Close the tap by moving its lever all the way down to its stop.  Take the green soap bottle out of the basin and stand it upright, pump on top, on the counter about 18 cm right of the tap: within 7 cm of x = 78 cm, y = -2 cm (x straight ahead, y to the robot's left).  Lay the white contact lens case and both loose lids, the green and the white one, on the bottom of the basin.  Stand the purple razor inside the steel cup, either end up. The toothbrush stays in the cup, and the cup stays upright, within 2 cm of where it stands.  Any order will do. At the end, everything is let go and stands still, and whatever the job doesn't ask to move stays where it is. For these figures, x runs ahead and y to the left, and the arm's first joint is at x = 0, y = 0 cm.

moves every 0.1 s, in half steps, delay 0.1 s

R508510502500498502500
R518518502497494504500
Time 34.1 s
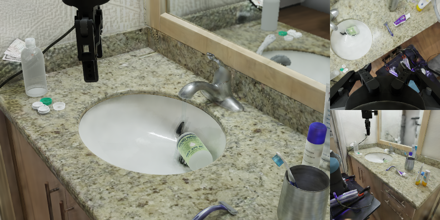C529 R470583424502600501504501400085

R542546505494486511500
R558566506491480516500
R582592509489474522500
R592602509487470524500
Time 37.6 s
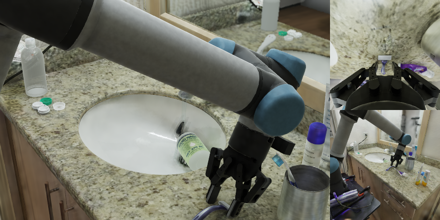C529 R526654422462587468564500423037

R498496500500500500470
R498496500500500500475
R498498500500500500486
R500498500500500500486
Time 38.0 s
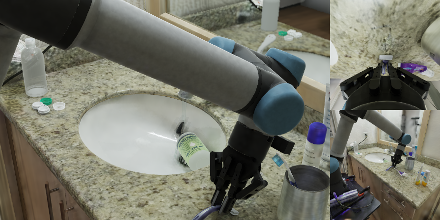C529 R525653422462587468564500423014

R500500500500500500486
R500486500
R500476500
R502442511503496495490
R504420519505494487490
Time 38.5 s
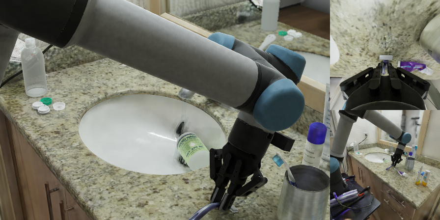C529 R525650422462587468564500423014

R508398551514484464490
R509396575521476447490
R524388570538480444490
R539382547548490455490
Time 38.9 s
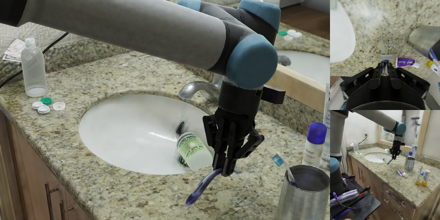C529 R527634430485595474570492429014

R563378511560502467490
R573380494564506474490
R592394472566506475490
R602406462568506469490
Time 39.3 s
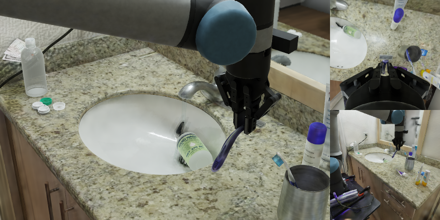C529 R538613433506599510569503428014

R610436453561504463490
R607456448554502464490
R589478455541500470490
R574484460531500476490
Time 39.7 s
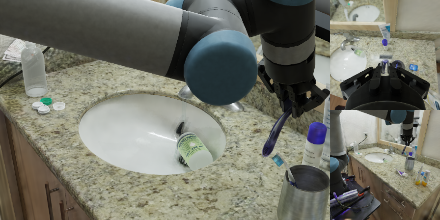C529 R556601425527586544570515430013

R548492475520500484490
R532498482514500491490
R514502493507500497490
R507504497
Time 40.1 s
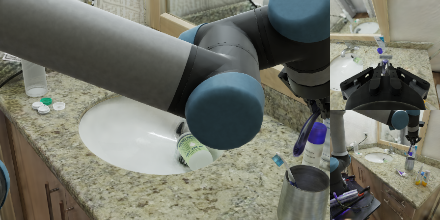C529 R565599420535576555571516432014

R502504500
R502504502
hold
hold
hold
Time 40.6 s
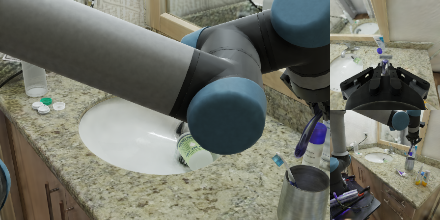C529 R565599420535576555571517432014

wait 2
R500512500
R500526500
R500562500
R500588500
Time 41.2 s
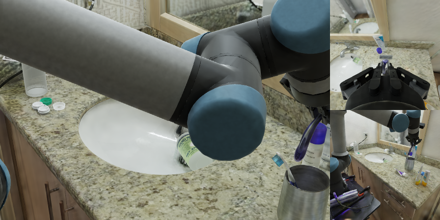C529 R565602420535576555571517432014

R498602500
R498596500
R498578500
R498564500
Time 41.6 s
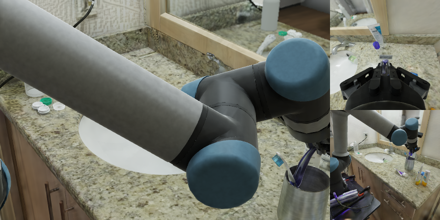C529 R566618420535576555571517432014

R498544500
R498534500
R498520500
R498510500
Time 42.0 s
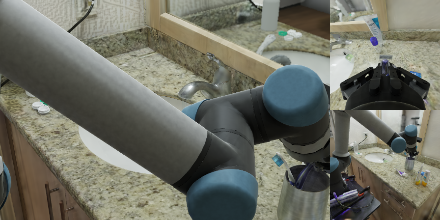C529 R566626420535576555571517432014

R496504499
R496502499
R498502500
hold
